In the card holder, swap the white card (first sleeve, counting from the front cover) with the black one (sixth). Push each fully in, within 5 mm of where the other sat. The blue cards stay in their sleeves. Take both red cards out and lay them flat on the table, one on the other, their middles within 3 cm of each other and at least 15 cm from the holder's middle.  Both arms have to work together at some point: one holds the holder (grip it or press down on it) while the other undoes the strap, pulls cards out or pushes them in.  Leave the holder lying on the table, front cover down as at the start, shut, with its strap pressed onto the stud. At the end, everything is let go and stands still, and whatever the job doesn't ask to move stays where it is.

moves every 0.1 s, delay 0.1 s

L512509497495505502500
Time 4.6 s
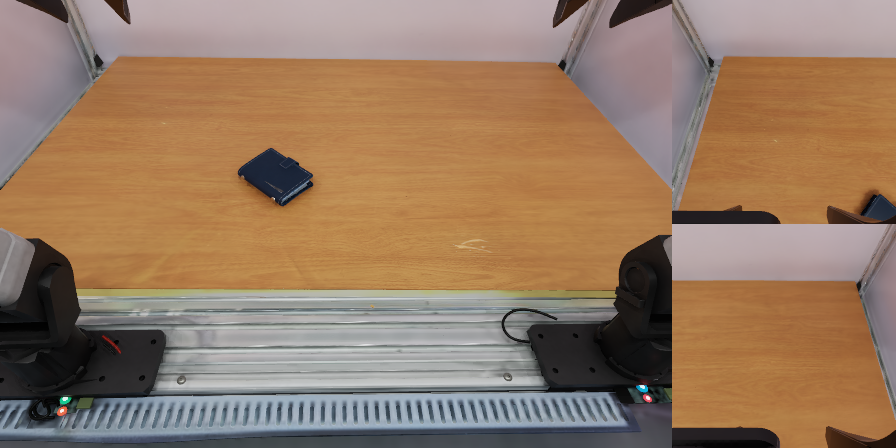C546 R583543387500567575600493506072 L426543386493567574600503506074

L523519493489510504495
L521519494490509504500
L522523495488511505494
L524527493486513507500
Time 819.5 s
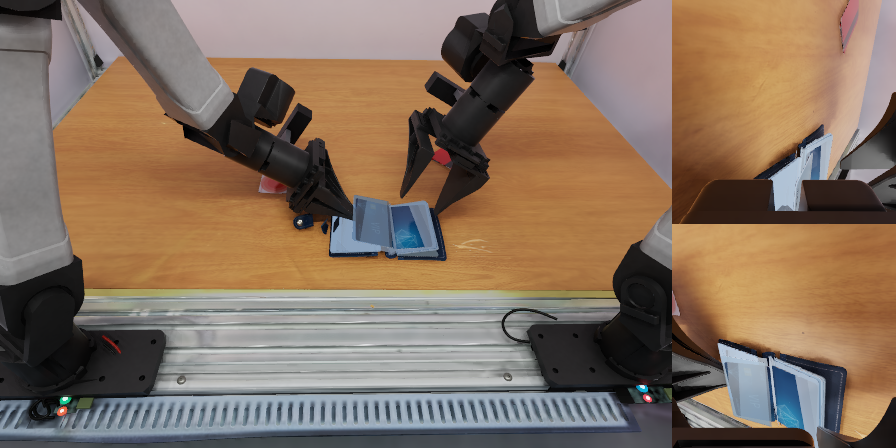C546 R534592352453588490588547501056 L510600355582557500557418504000

R535469507510496507500 L501498500500500501500
R536470508510495507500 L501497500500500502500
R535471509511495506500 L502495500500500503500
R534469513514495506500 L501493501500500503500
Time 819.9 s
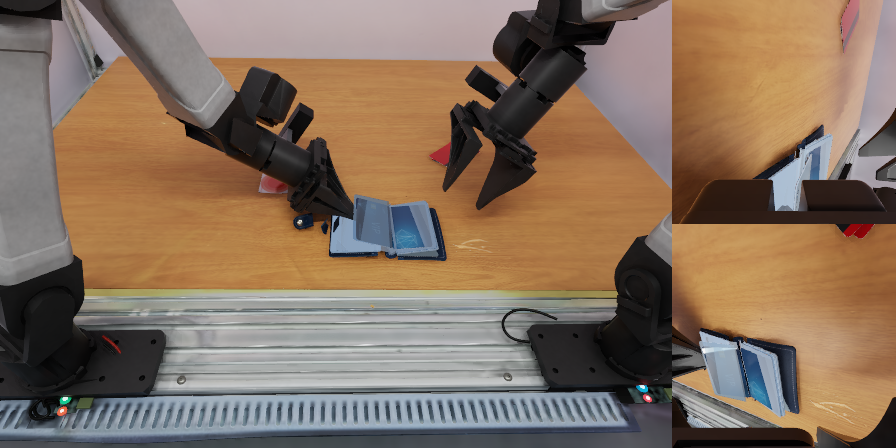C546 R548589351452587487588548498056 L511600355582558499558418504000

R535467517516495506500 L502491501502500503500
R535466520517495505500 L502488502503500502500
R522471520517495504500 L505485503504500505500
R509476518516495503500 L509480504504500507500
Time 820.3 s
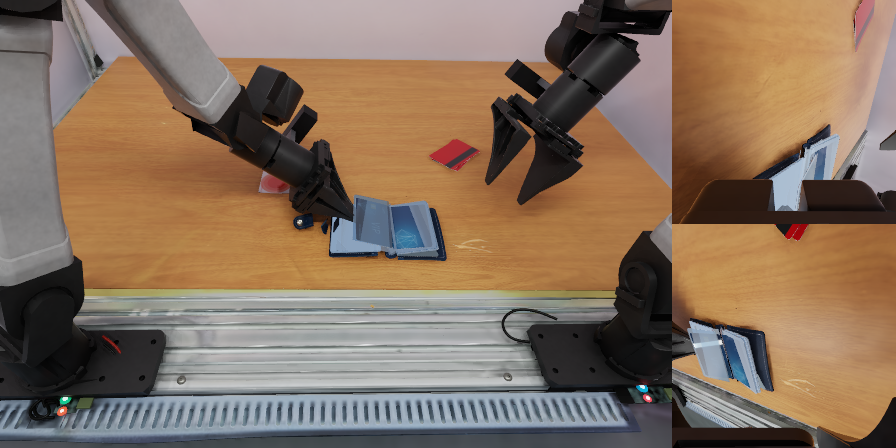C546 R561585351450586487586550498056 L511601354578562497562422508000

R501479514514496503500 L513477506506501507500
R498480513512498503500 L513476508507501507500
R498480514512499502500 L514479507507500509500
R498480514512499502500 L516482507507500510500
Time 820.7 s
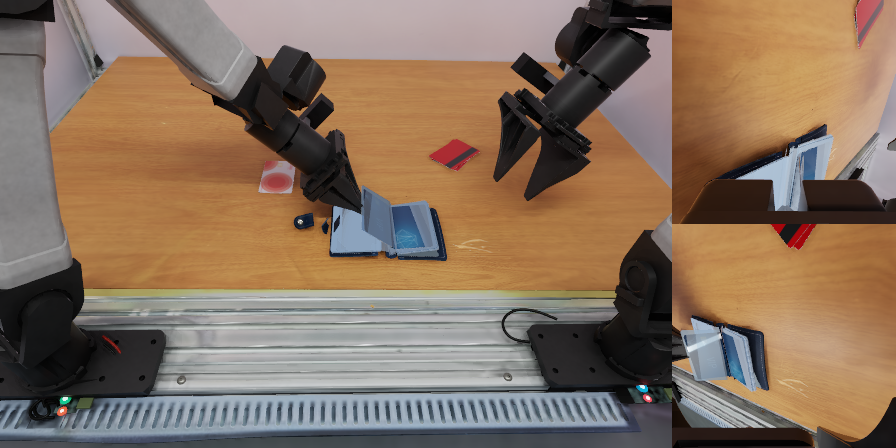C546 R562585352450585488586551503056 L515597354571570494570429508000

R498482511510500502500 L518483507507500510500
R498487507507500502500 L518484507506500510500
R499494503 L517493507504499511500
L516503506503498511500
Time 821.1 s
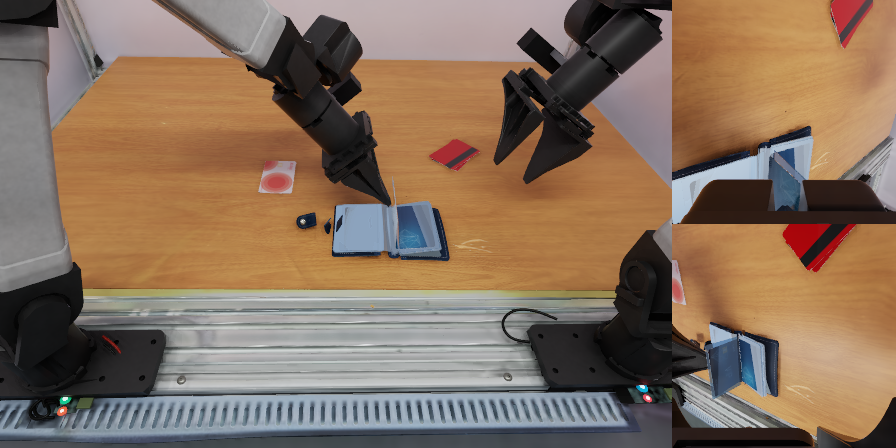C546 R562580355448585495585552509056 L521592355564577496577436504000

L515510503501498511500
L513512502500498512500
L513514503500498512500
L513516504501498512500
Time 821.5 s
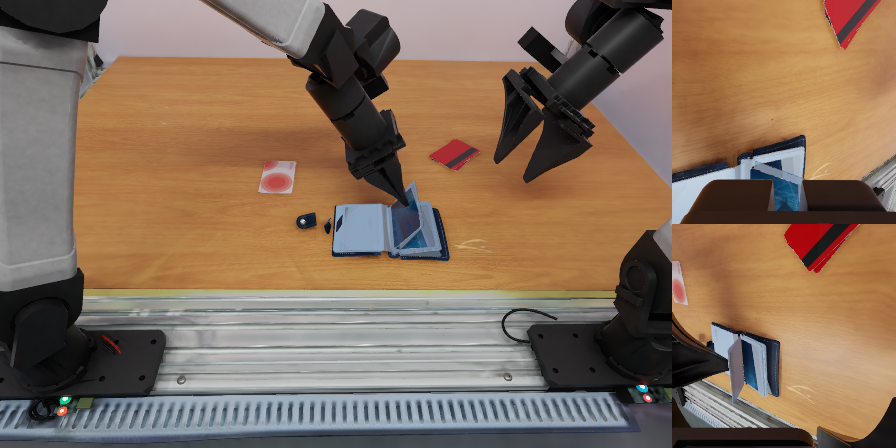C546 R561580355447585496585553509056 L528593355554584496584446502000

L508517503501498509500
L502517502501498506500
L494504502500498502500
L490492503500498498500
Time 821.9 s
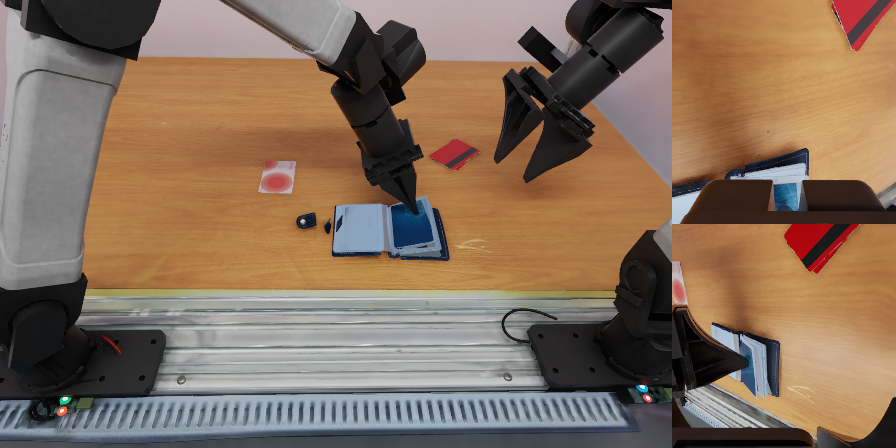C546 R562580355447585496585553509056 L532597356547588497588453502000

L487484502500498496500
L484478499500499494500
L472476500500499489500
L462477502500500483500
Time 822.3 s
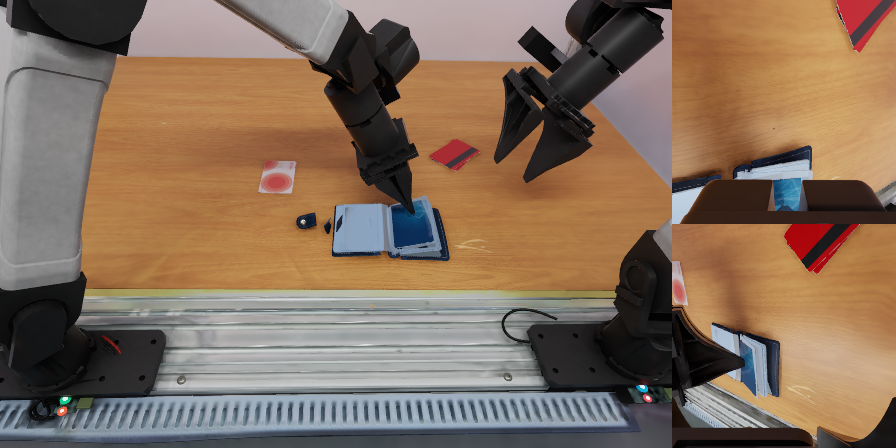C546 R562580355447585496585553509056 L530596356550587498587450503000

L452482500499501482500
L450486497498502482500
L452490493498504484500
L453493491499505486500
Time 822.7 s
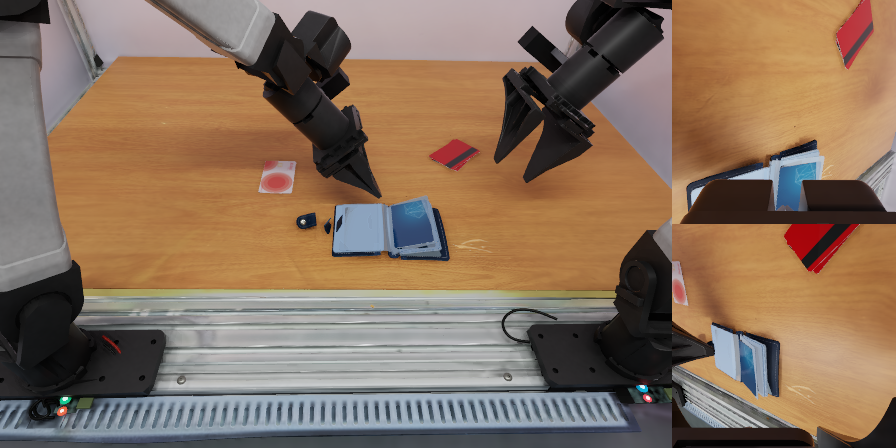C546 R562580355447585496585553509056 L516592359564577502576436506000

L468493491500506490500
L471494492501505491500
L472493493502505491500
L469495493502504492500
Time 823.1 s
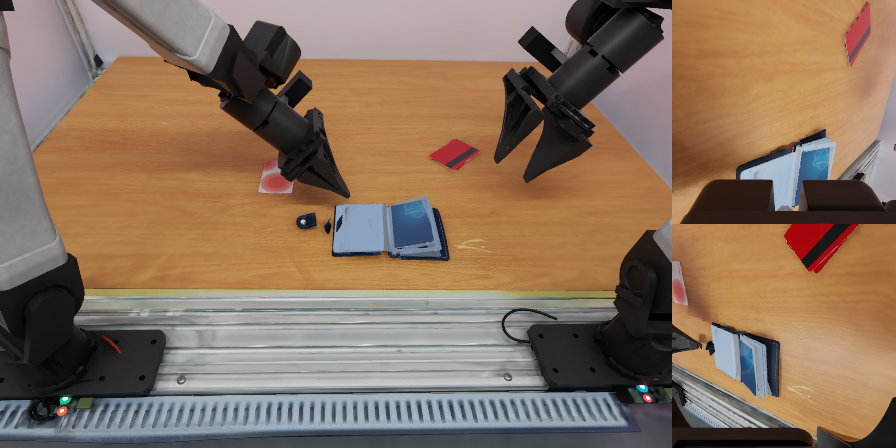C546 R562580355447585496585553509056 L506592359571570500570429507000

L477495495502503494500
L481494494502504494500
L483494494503504494500
L481495494502503495500
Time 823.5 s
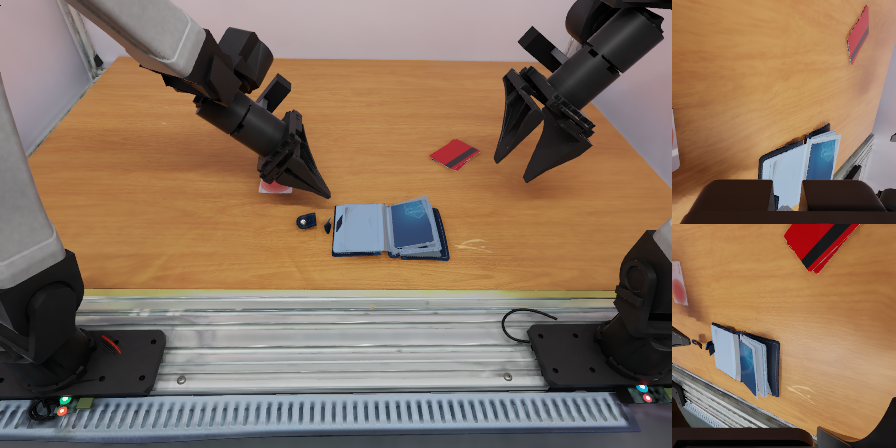C546 R562580355447585496585553509056 L499593359574567499567426506000

L483495493502502496500
L485495493502502496500
L486495492501502496500
L486496493501502496500
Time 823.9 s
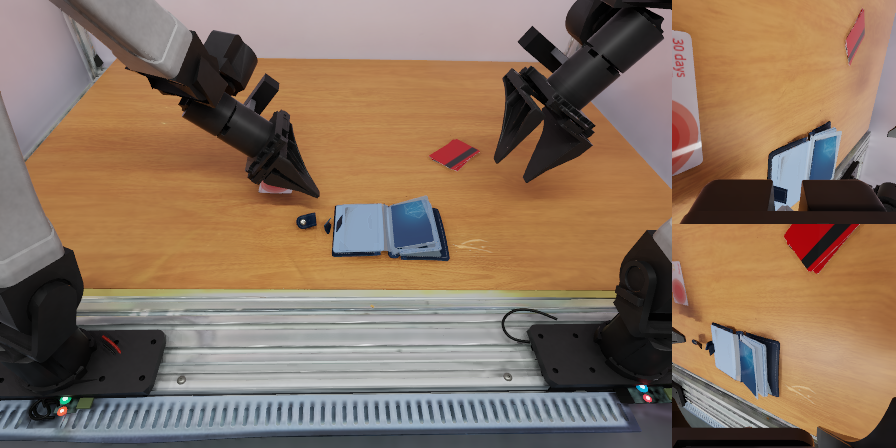C546 R562580355447585496585553509056 L495593360576565499565424505000

L485496493501502496500
L488496492501502497500
L491496491
L493496491
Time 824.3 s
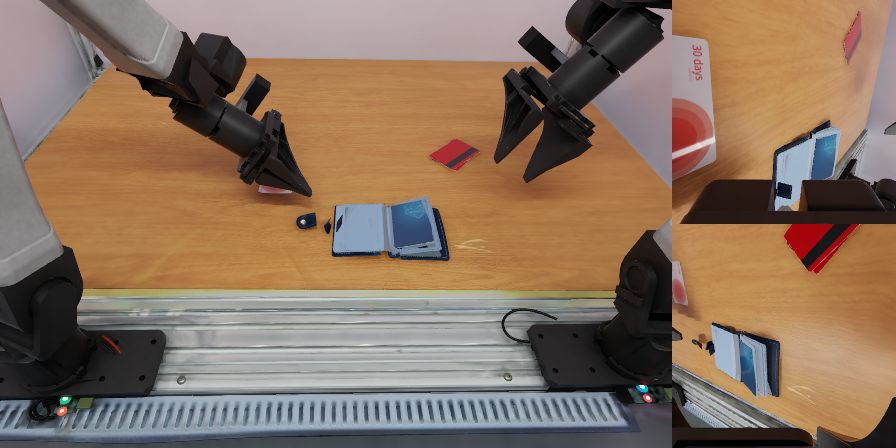C546 R562580355447585496585553509056 L493593360577563499563423504000

L493496492
L493496492
L494496492
L496497494
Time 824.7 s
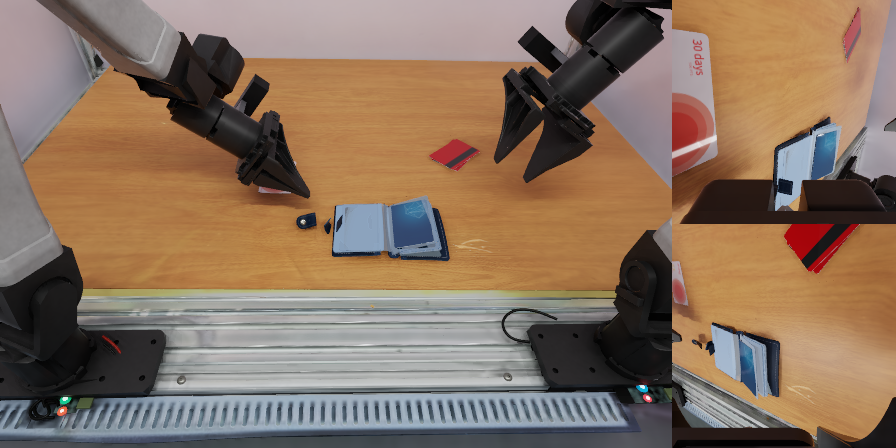C546 R562580355447585496585553509056 L492592359578563499563422504000

L498498497
L498499499
hold
hold
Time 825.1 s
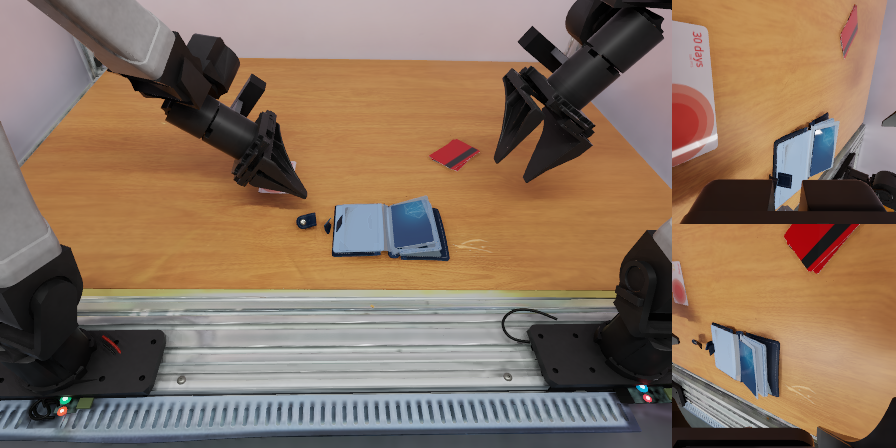C546 R562580355447585496585553509056 L491592358578562499562422503000

hold
hold
R486503499500501495500
R472506497500502492500
R469506496499503491500
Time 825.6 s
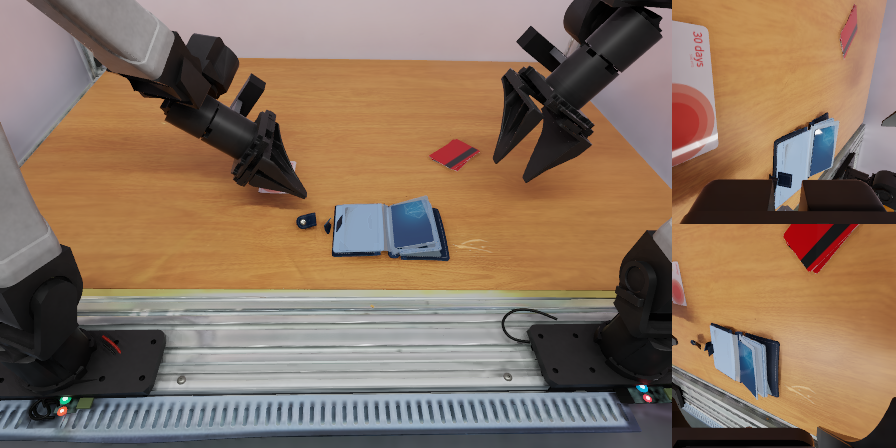C546 R560580356449586497586551510056 L491592358579562499562422503000

R467510491496506490500
R466515491494508488500
R470515490494507489500
R470516490494509488500
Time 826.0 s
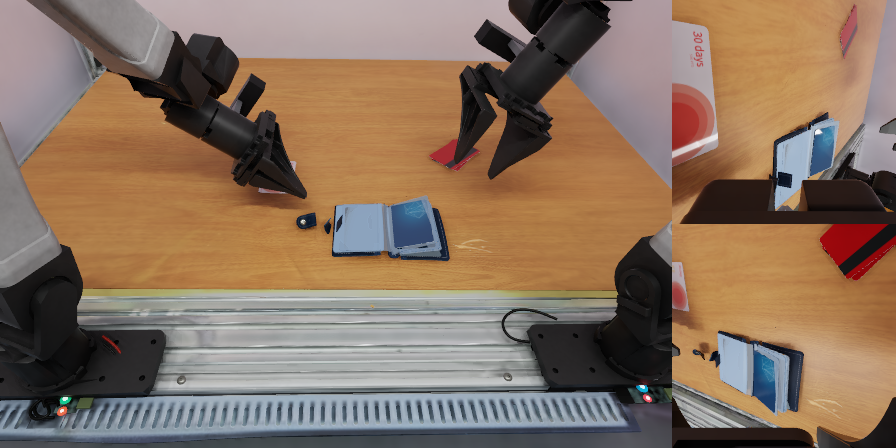C546 R547580355457590499590543511056 L491592358579562499562422503000

R468518493496509487500
R471517495496508488500
R472520499496507487500
R470522504497506485500
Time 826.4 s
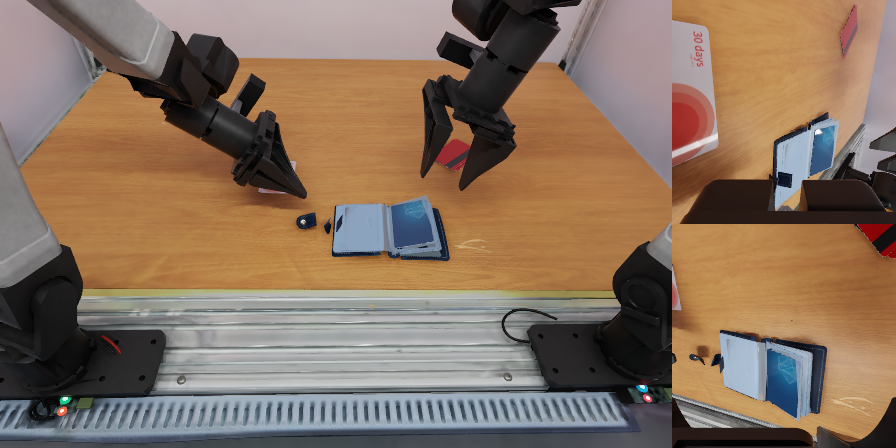C546 R537582352467595498594533507056 L491592358579562499562422503000

R465525504498505484500
R465526503499504484500
R467526503499505483500
R469525502499505484500
